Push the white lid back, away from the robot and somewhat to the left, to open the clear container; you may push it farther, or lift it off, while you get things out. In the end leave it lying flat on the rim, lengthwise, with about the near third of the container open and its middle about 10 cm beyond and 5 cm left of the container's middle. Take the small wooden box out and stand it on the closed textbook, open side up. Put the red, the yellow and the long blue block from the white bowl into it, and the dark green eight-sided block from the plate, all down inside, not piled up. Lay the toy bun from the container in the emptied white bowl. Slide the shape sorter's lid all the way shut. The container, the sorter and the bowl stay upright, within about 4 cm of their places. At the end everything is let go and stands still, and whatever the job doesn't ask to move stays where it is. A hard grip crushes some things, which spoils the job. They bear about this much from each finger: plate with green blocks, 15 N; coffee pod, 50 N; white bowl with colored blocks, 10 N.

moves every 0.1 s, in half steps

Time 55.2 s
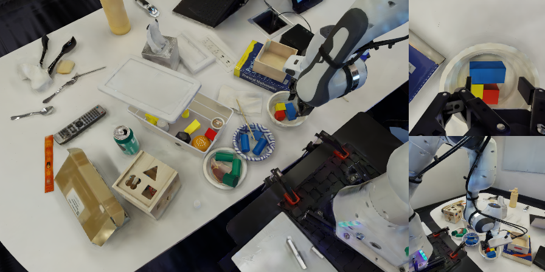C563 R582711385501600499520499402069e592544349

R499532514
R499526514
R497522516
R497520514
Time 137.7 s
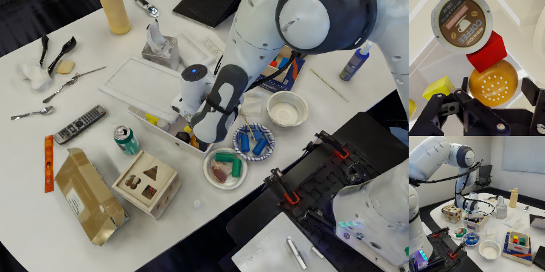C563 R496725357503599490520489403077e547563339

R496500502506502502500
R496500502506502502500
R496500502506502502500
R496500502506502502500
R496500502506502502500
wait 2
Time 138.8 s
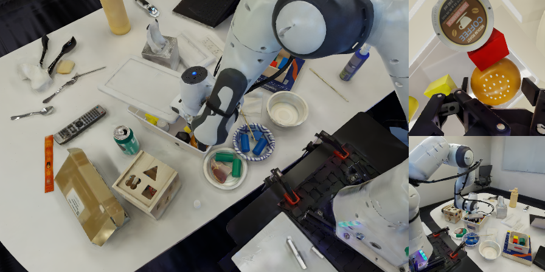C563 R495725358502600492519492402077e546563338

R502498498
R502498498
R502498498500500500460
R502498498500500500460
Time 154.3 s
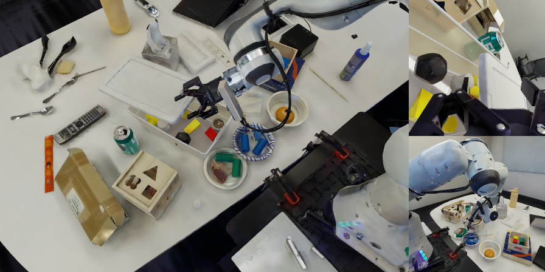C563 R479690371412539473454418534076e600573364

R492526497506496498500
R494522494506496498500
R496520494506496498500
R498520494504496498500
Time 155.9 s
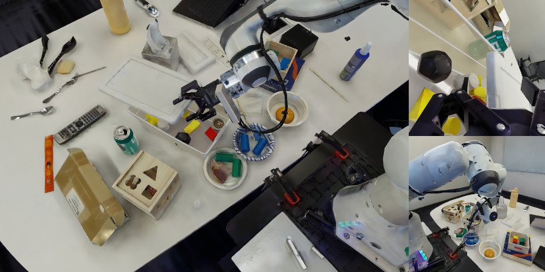C563 R477694371413540472452418532076e596574364

hold
R502498500500500500460
R502498500500500500460
R502498500500500500460
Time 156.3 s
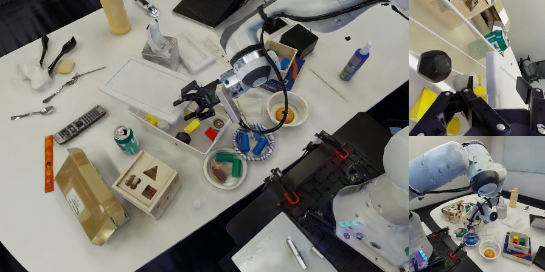C563 R478694371413540472452418532059e597574364

R502498498500500500460
R502498498500500500460
R500498498500500500460
R500498498500500500466
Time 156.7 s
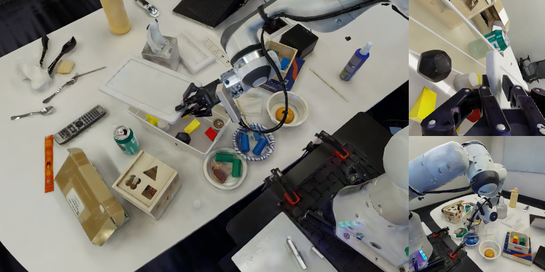C563 R478694371413540473452418532025e597574364

R500498498500500500475
R502502498500500498478
R502504496500500498479
R502504496500500498480
R502504496500500498480
R502504496
R502504496
R502504496
R504504496
R507504483
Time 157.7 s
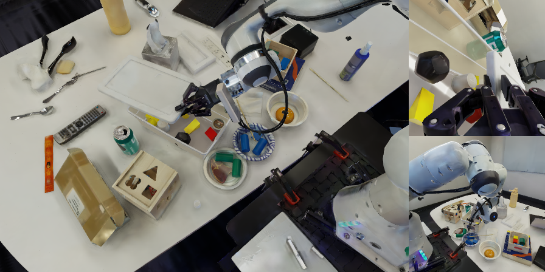C563 R477693371412539472453418532020e597574364

R510504471500502498490
R513504461
R515504457502502498490
R517506457502502498490
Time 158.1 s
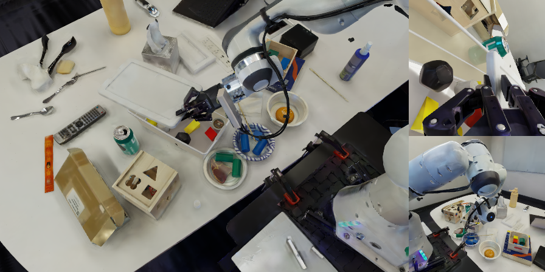C563 R478693366412539473453418532020e599573364

R517506459502504498490
R514506471
R510506475
R507504483
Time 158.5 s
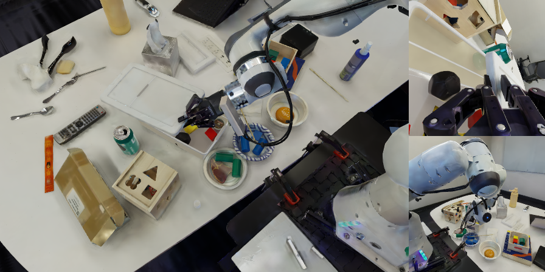C563 R480693360412540474453418532020e601573364

R505504486
R505504486
R503510490502504498490
R501516492506502498490
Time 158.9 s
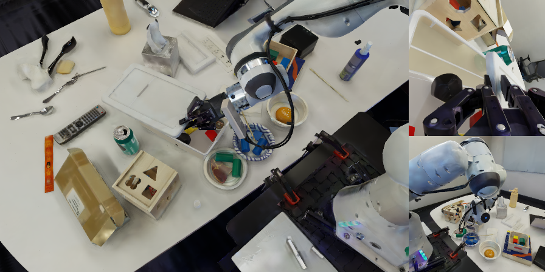C563 R481693358412541475453418532019e602573364

R500518496508502497490
R498518500506502500490
R498514502
R498512504
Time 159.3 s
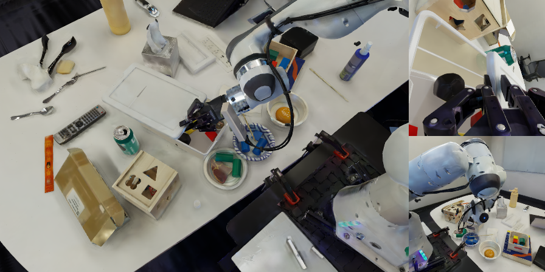C563 R481694357412542477452417530019e602574364

R496510504
R496508504
R496508504
R496508506
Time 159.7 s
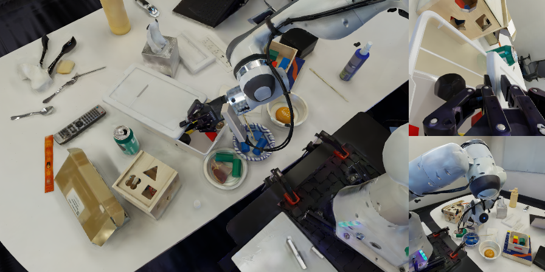C563 R481694357412542477452417529019e602575364

R496506506
R497504508
R497502508
R497500508
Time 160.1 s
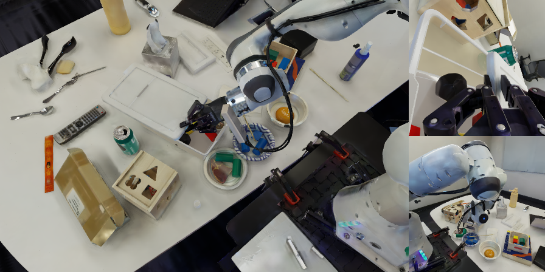C563 R481695357412542477452417529019e603576364

R497500508
R497500508
R497500508
R498500506
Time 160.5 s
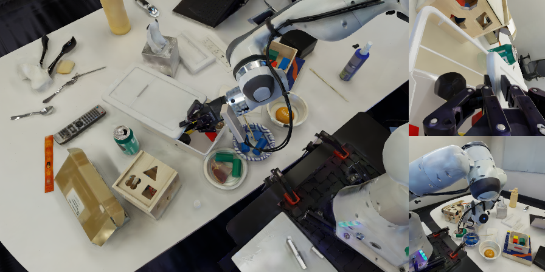C563 R481695357412542478453417529019e603576364

hold
hold
hold
hold
R500498498500498498522
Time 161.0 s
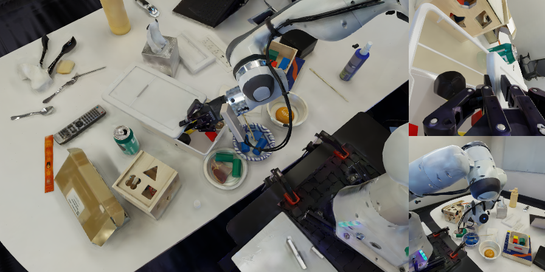C563 R481695358412542478453417529019e603576364

R500498498500498498522
R500498498500498498522
R496494496500498502513
R496494496
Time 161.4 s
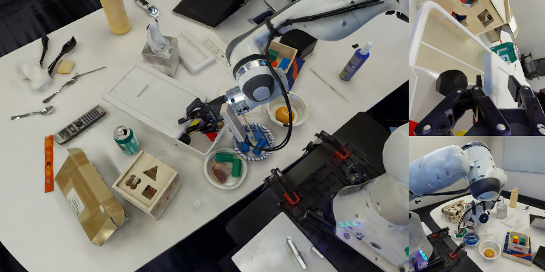C563 R481696358413543478452418529041e602576364

R496494496
R498494498
R498494498
R500494500
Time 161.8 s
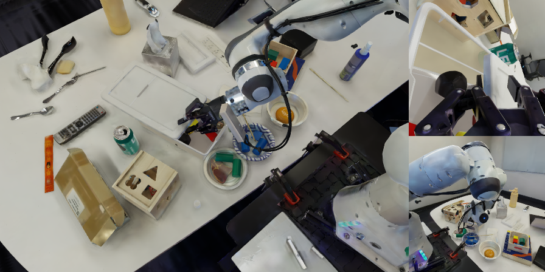C563 R481696358413543478452417529041e602576364

R500494500
R502496500
R504496500
R508498497491500487500
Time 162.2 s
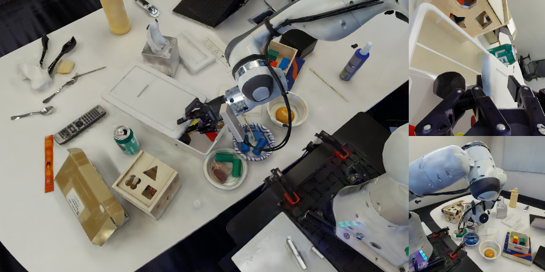C563 R480695358412542477453417529041e602576364

R514496495482500471500
R515494491477500459500
R519494485477498452500
R525484478476496448500
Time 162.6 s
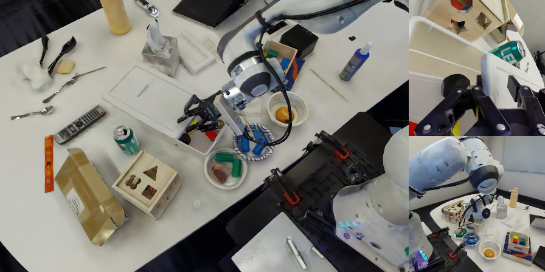C563 R481695358419551472441430540041e595568362

R534480474476496446500
R542474475476498446500
R546468473474498448500
R555444488477500454500
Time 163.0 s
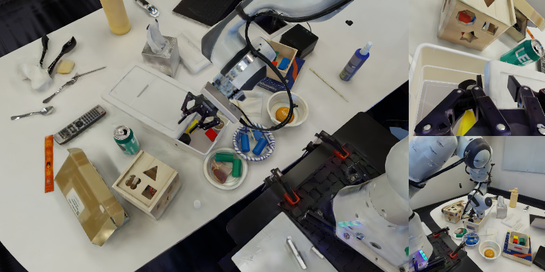C563 R483692356433564463427450546041e583554354

R560424504479500459500
R565406515481500463500
R570398519482502465500
R568398519482502465500
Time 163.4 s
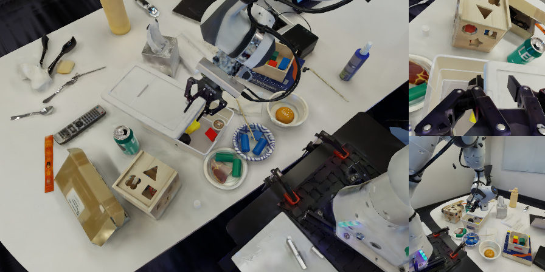C563 R489679359446571455419470550041e579540342

R565402515482502465500
R549436507488500475500
R528468500493500486500
R512498495498500494500
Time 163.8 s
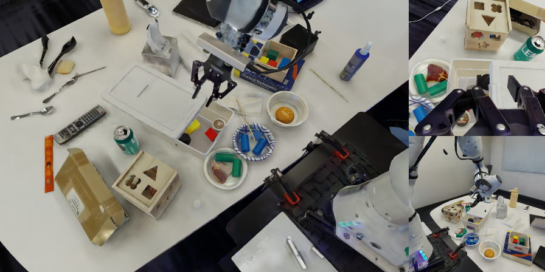C563 R497665362456575451416485552041e581530332

R507516491
R505520490
R505520492
R504518496
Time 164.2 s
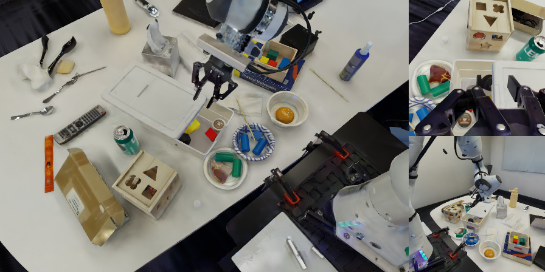C563 R497666361457575450416487552041e580530332

R502514500
R498510502
R496506504
R496502506
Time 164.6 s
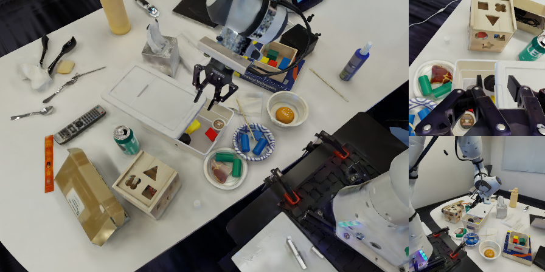C563 R498667360458575449416488553041e580531333

R496500506
R496498504
R496498502
R496498502
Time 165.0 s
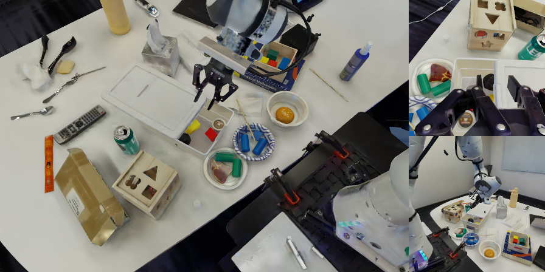C563 R498667361457575450416487552041e580531333

R496498502
R496498500
hold
hold
hold
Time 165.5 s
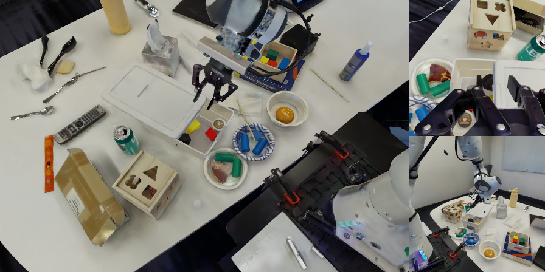C563 R497667361457575450415486552041e580531333

hold
hold
hold
hold
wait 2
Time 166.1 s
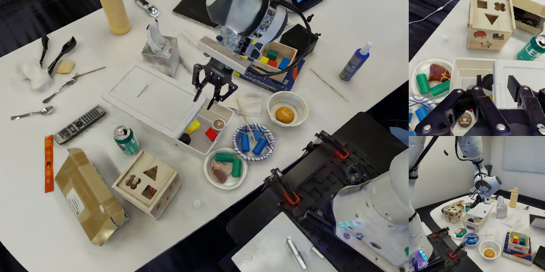C563 R498667361457575450416486552041e580531333

hold
hold
hold
hold
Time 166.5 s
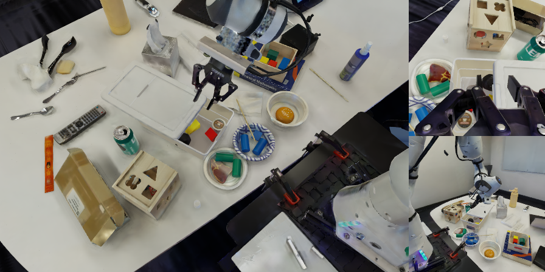C563 R497667361457575450416486552041e580531333

hold
hold
hold
hold
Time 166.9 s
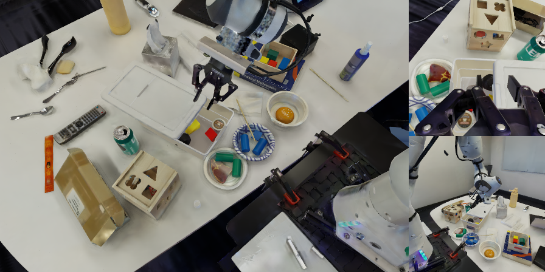C563 R497667361457575450416486552041e580531333

done
